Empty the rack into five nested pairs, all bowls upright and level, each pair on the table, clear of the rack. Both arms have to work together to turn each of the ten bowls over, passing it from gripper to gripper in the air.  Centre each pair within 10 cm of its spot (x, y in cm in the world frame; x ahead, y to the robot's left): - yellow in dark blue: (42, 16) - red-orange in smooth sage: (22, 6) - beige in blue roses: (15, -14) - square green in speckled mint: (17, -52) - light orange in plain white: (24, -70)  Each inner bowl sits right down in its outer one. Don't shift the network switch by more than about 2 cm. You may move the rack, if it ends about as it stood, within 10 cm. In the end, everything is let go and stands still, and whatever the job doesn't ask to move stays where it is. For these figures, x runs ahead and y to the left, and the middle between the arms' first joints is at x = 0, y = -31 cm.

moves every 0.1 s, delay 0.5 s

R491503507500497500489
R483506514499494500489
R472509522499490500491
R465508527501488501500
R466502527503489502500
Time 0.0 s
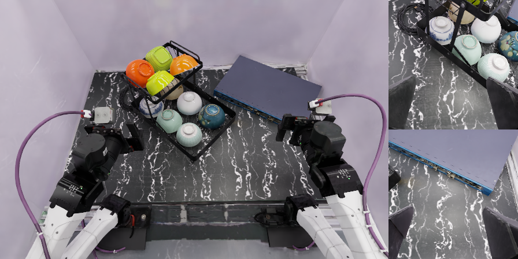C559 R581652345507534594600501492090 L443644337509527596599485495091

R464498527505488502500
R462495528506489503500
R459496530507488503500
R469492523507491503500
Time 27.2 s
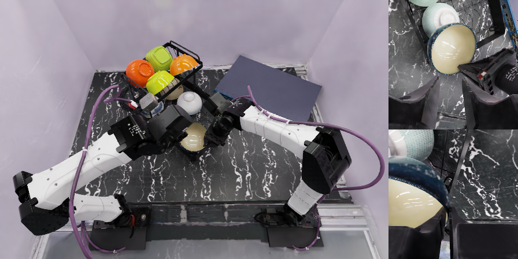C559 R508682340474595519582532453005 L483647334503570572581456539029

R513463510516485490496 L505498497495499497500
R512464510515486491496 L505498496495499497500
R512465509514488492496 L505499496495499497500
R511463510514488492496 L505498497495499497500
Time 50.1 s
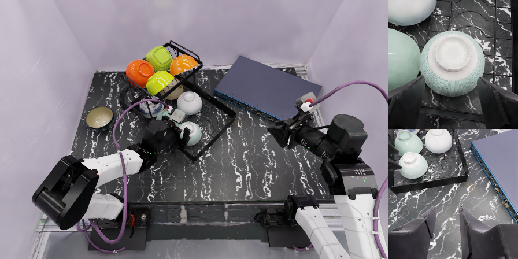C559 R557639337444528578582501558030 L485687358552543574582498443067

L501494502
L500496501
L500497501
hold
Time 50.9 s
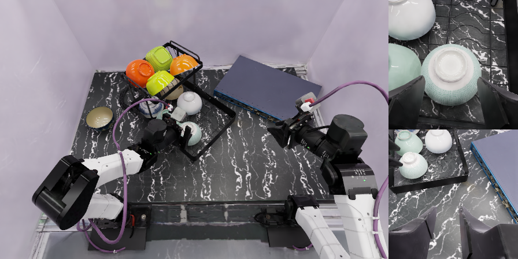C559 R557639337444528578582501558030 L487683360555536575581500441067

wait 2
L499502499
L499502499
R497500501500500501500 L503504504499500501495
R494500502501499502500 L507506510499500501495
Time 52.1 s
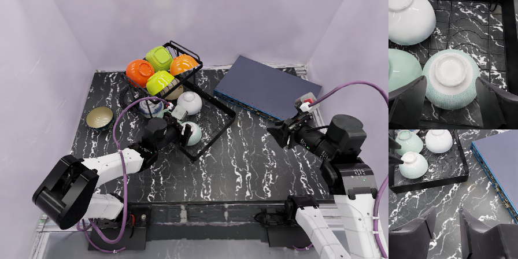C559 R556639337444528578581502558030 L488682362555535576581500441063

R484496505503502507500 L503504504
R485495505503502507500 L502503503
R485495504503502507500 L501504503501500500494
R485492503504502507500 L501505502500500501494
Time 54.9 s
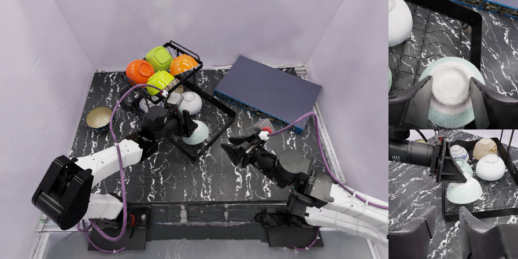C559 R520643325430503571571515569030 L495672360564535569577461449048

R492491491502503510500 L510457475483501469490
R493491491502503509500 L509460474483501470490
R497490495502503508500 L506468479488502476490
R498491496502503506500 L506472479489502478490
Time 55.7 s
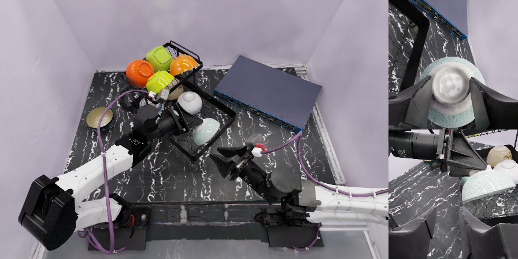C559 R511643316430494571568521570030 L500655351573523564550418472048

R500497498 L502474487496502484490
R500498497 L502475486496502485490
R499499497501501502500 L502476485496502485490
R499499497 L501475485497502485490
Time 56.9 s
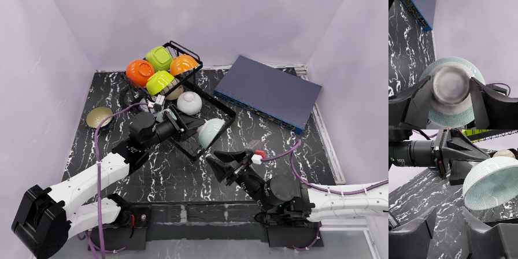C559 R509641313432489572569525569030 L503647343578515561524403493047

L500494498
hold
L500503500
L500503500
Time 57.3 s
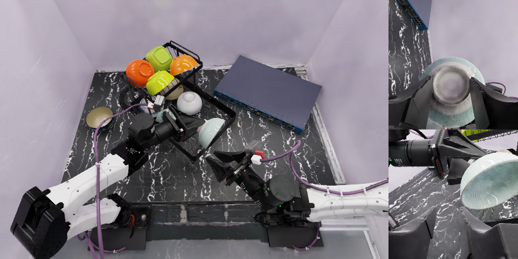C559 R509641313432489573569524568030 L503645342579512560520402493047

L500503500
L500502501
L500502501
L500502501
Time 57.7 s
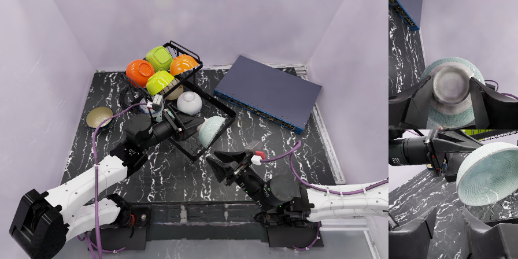C559 R509641313432489573569524568030 L503642342580507560516402491047

L500502501
L500502501
L500502501
L500502501
L500502501
hold
R498501509
R495503519501499500500
R490502524
R485501526501498501500
R480499516500495502500
R479492511500494504500
R484485506500495505494
R488476504501496508494
R491475503501497508495
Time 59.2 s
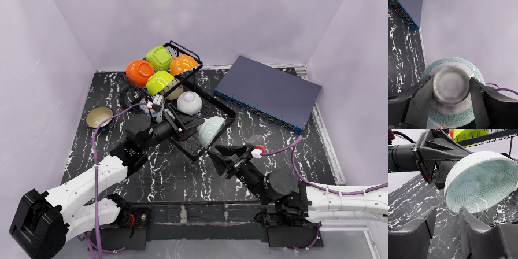C559 R510641319435488575571523566030 L503643341580507560516402491047

R493478503501498507500
R495481503500499507500
R495481502500499506500
R495481502500499506484
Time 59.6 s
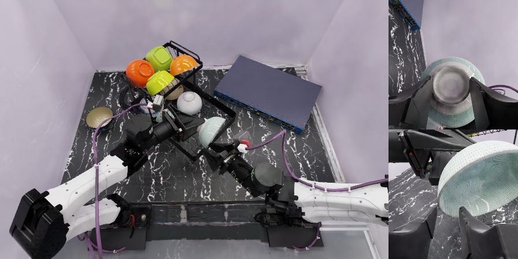C559 R506647323432493573571520568027 L503643341580508560516402491047

R496482503500499506484
R496485502500500505489
R498491501500500503500
R499496500
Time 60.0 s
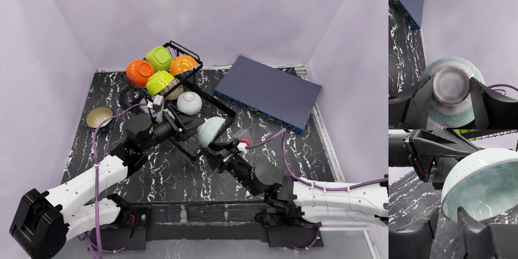C559 R505646323431491572570520569025 L503643341580508560516402491047

R499498499
R499498499500499501493
R499498499500500501493
R499498499500499501495
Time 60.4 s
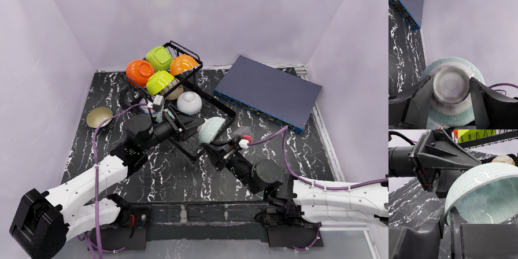C559 R504642324432488572569523569007 L503643341580508560516402491047

R499498499500499501495
R499498499500499501495
R499498499
R499498499
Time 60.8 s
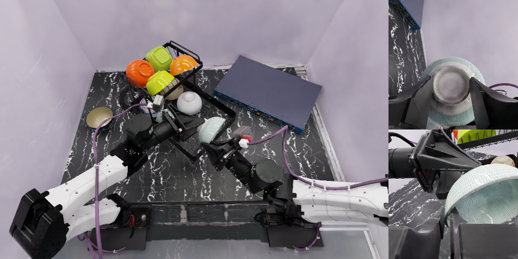C559 R504642324432488572569524569006 L503643341580508560516402492047

R499498499
R499498499
R499498499
hold
R499498499 L500499500501500500516
L500499500501500500516
L500499499501500500514
R502498501 L500502499
R503498502502503499495 L500503499
R503498502502503499495 L500503499
R503498502 L500503499
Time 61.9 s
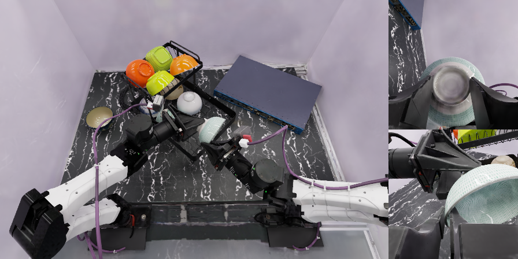C559 R503642324431488572568524569006 L503643342580508560516402491055

R504498503501503499495 L500503499
R503498503 L500503499
R505499501 L498503501499500501514
R507501497 L496502502499500501514
R512509495498500493495 L494506511501496506511
R516516493495498486495 L493510519503492510500
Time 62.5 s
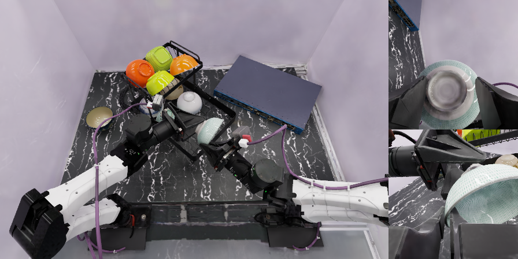C559 R503642323430488571567525570006 L503642342580507560515402490062

R519528493491497478495 L492515529505487515487
R519536493489497473495 L492518537506483518486
R518545492486496470495 L492524541506481521504
R520553492485496468495 L492527540506481522511
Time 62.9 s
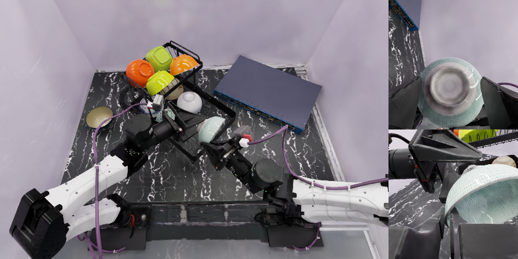C559 R504641324432488572568524569006 L503642342580507560516402490076

R523556492484496468495 L493527539507481522508
R526554490483496469495 L493526538507481522500
R528550489483497470495 L493525537507480523500
R530546489484497471495 L492523537508480523500
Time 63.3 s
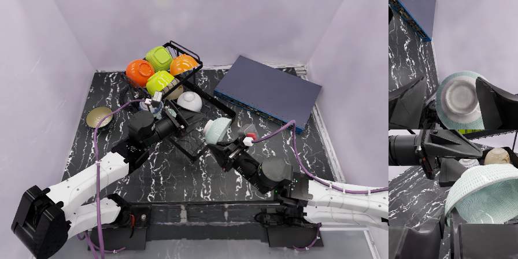C559 R509642322430499572570518569006 L502645348573512568528405487065

R531545488484497471495 L491521536508480523500
R532547489483498470495 L490522536508479523500
R534547488483498470495 L490520536508479522500
R535545488484497470495 L490517535509479521500
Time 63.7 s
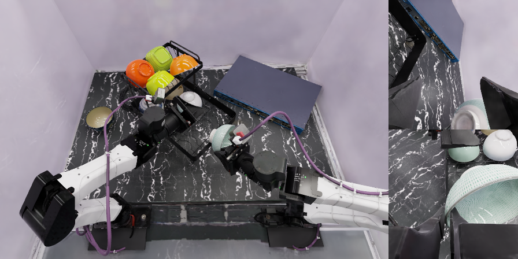C559 R514653321431527568571506570006 L501653358558521579548413488075

R537543487484497470495 L490514535509479521500
R538540487484497470495 L490513534509479521500
R539538486484497470495 L490512532509479521500
R540537486484497470495 L489513530509479521500
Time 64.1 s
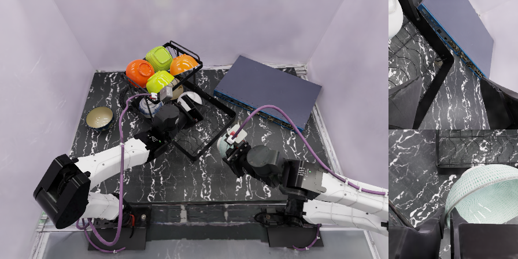C559 R521662319439550561570498571006 L500660367539527588568427492075

R541536485484497469495 L488514528509479521500
R542535485484497469495 L488513528508479521500
R542534485484497469495 L488513526508479521500
R544532485484497469495 L488512525507479521500
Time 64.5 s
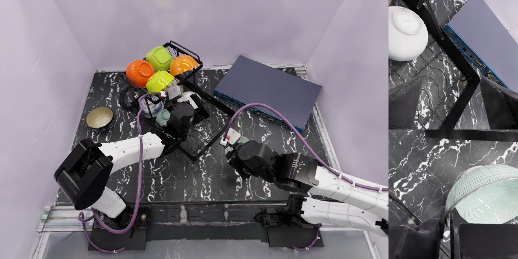C559 R529671317453571552567490574006 L499667376518527595583444500075

R543531485483497469495 L487512523507479521500
R542528485484498470495 L487512520506480520500
R537521486486498476495 L487508514504484515500
R534518486488499478495 L488506511503485514500
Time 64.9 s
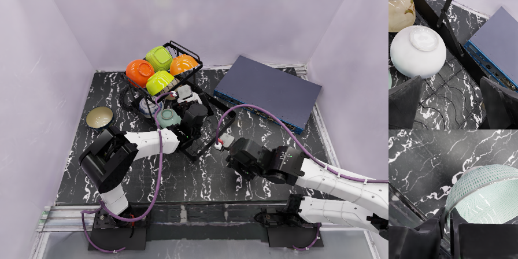C559 R536679315471586542561484577006 L498672384497522598592462511075

R532515486489499480495 L489504510503486513500
R532515486489500480495 L491505511503487512500
R531513486489500481495 L492510508501489511500
R529508487491501484495 L491510506500489511500
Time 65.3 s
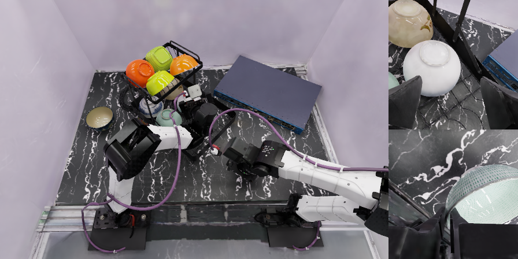C559 R543687314490595530554480581006 L497677391478513597595480524075

R527504488493501487495 L492507506500489510500
R525502488494502489495 L492506507500489509500
R525501488494502489495 L492508507499490510500
R525501488494502489495 L492509505498491509500
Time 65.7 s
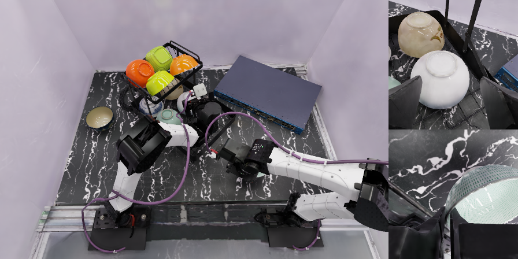C559 R545691313500597524550479584006 L495677394466506594593489534075

R524501487494502489495 L493508503498493507500
R523501488494502490495 L494507501498496505500
R520502489495502491495 L495506500498497503500
R516501491496501493495 L496507501498498502500
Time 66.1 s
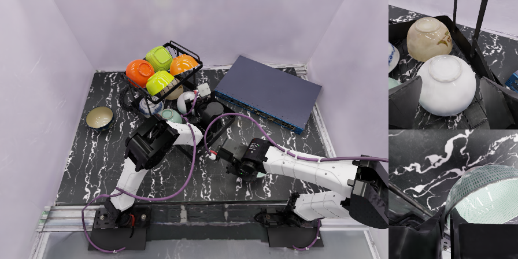C559 R546692313503597523548479585006 L494678396458502591591496542075

R512501493498501495495 L497508501498498502500
R508501496499501496495 L498508501
R505502497 L499508501
R503502499 L499506500
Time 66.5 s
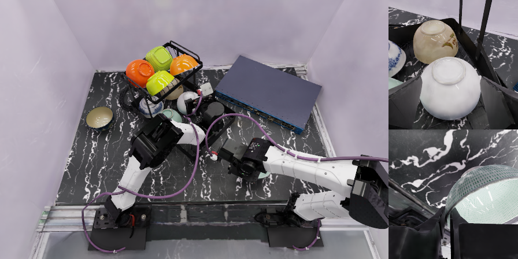C559 R549692312507598520548479585006 L494678397454500589589501546075

R502502500 L499503500
R501502500
R501502500
R501502499
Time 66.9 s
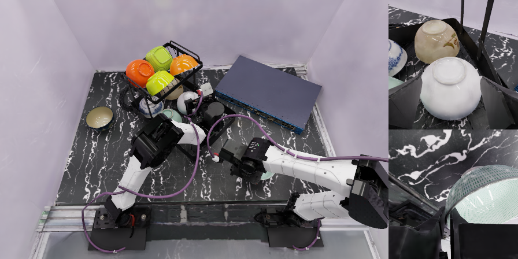C559 R552692311511598518548479585006 L493679397452500588588501548075

R501502500
hold
hold
hold
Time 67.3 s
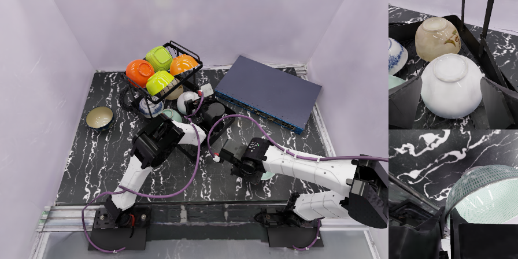C559 R552692311512598518549479585006 L493680397452500588588503548075

hold
R500507500500499498495 L495501508501500498494
R501514501500499496495 L491503515501500497494
R500517501500500497495 L487506522501501496500
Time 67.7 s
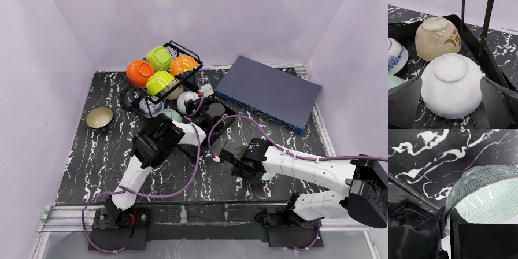C559 R553692310513598518549478585006 L493680397452500588588504548075

R498516502 L486511526500501496500
R495510503 L490514522500502497500
R494507503502499502495 L496515517499503498500
R495504503 L502513509500504499500
R496502502 L505509505500504499500
R497501501501500501514 L505505503501503498500
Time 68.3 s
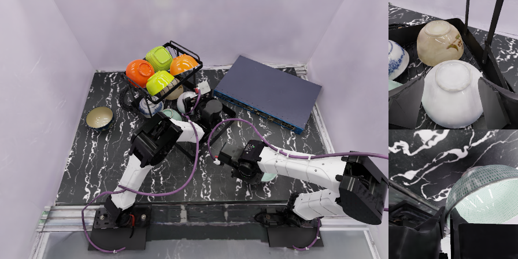C559 R554696310518597516547477585006 L490680400450501587587501550070

R497500501501500501508 L504504503
R497500501501500501507 L503504502
R497501500 L503504502
R497501500 L503504502
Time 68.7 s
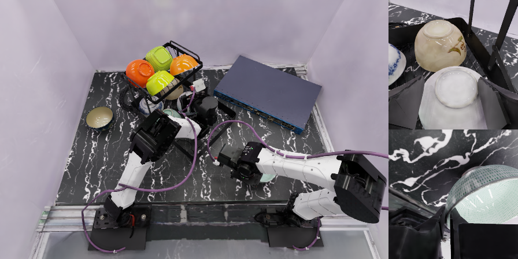C559 R554698310517597517548477585006 L487683405450502587587501550070

R497501500 L503503502
R497501500 L502502501
R498501499499500501508 L501501501500501500494
R499500499499500501508 L500500500500500500494
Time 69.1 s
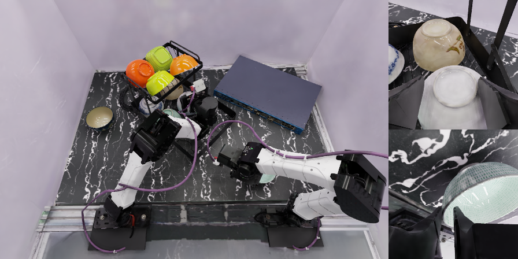C559 R554698311518597518547475585015 L487684405451502587587501549069

R499500498499500501506
R499500498
hold
hold
